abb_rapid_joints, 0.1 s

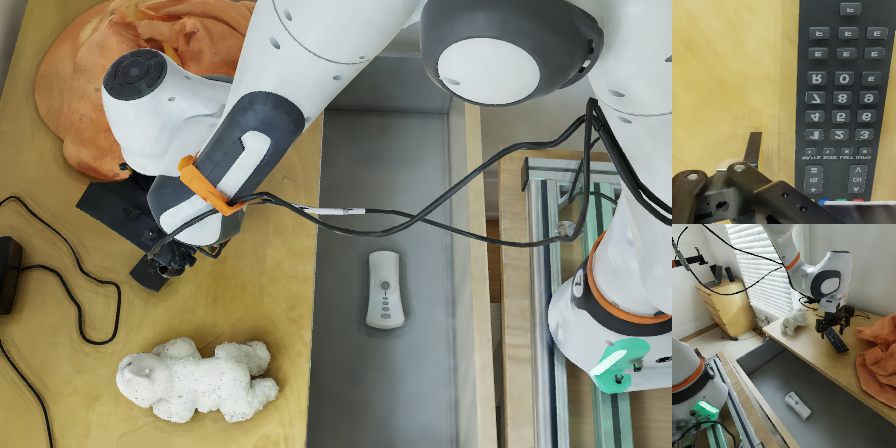R joints -8 28 -1 -124 1 151 108, 555 -87 18, 0 0 -100, 88 -48 0, 86. Camera 308 432 1033, 4 -48 -88, -100 -9 0
MoveAbsJ [-7.8,27.9,-1.1,-123.6,1.0,151.3,108.5], vmax, fine, tool0;
g_MoveTo 85.8;

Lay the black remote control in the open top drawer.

MoveAbsJ [-7.6,27.8,-1.4,-123.7,1.0,151.4,108.5], vmax, fine, tool0;
g_MoveTo 86.2;
